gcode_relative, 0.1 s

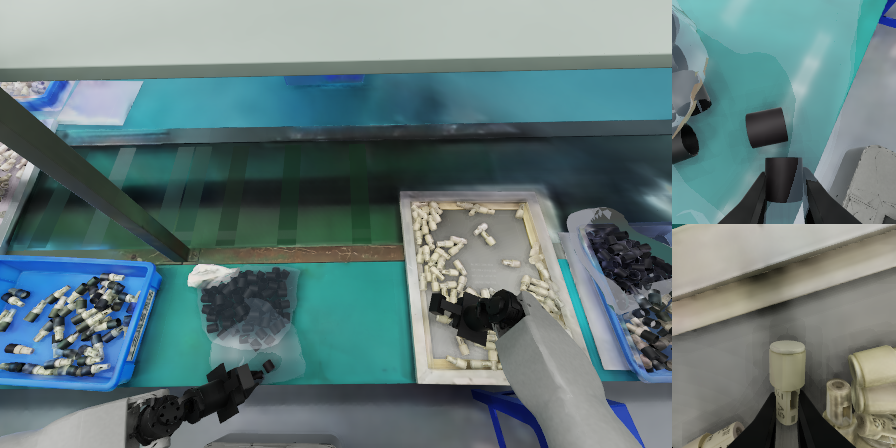R 515 -541 20, 6 20 -98, 95 -33 0, 13. L 392 -57 16, 29 -58 -76, -90 -44 -1, 21. Camera 398 -261 806, 45 1 -89, -1 -100 -2

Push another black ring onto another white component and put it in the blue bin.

T1 G91 G1 X0.4 Y0.2 Z2.5 A0.0 B0.0 C0.0 S6.6
T2 G91 G1 X0.2 Y-0.3 Z2.7 A-0.1 B-0.2 C-0.1 S15.6
